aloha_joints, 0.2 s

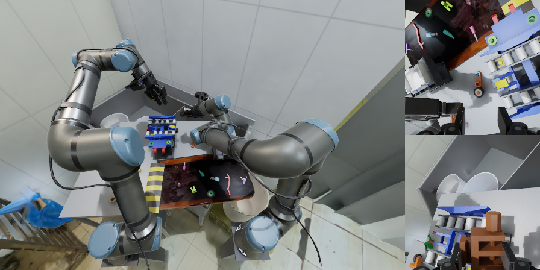R joints -59 -106 -107 -10 111 34, 621 17 276, 42 64 -64, 25 -76 -60, 45. L joints -84 -113 -57 -113 67 213, 613 134 376, -18 -38 -91, 38 82 -42, 39. Camera -92 -51 951, 63 -4 -77, -4 -100 2
[-1.460, -1.967, -0.995, -1.975, 1.176, 3.722, 0.45, -1.037, -1.849, -1.866, -0.183, 1.940, 0.585, 0.52]

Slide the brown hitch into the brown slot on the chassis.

[-1.461, -1.967, -0.995, -1.974, 1.175, 3.722, 0.45, -1.006, -1.872, -1.879, -0.035, 2.000, 0.166, 0.06]
